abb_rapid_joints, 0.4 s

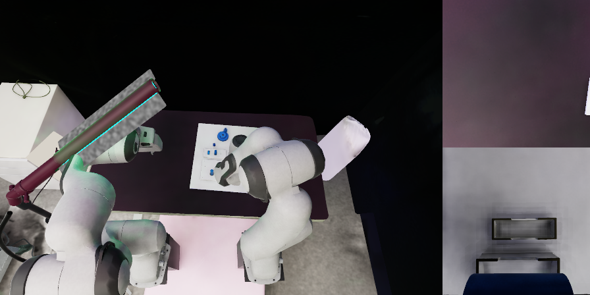R joints 22 7 -5 -162 3 168 155, 348 -151 67, -1 0 -100, -99 10 1, 57. L joints 1 -38 0 -159 -1 121 46, 331 256 299, 0 -2 -100, 1 -100 2, 78. Camera -139 -40 1236, 46 -3 -89, -3 -100 2
T_ROB_R: MoveAbsJ [22.3,6.9,-5.4,-161.8,3.1,168.5,154.8], vmax, fine, tool0;
T_ROB_R: g_MoveTo 57.5;
T_ROB_L: MoveAbsJ [0.9,-37.6,0.4,-158.5,-0.6,120.7,46.1], vmax, fine, tool0;
T_ROB_L: g_MoveTo 78.0;

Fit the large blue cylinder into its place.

T_ROB_R: MoveAbsJ [21.8,9.2,-4.6,-161.5,4.4,170.6,153.7], vmax, fine, tool0;
T_ROB_R: g_MoveTo 17.2;
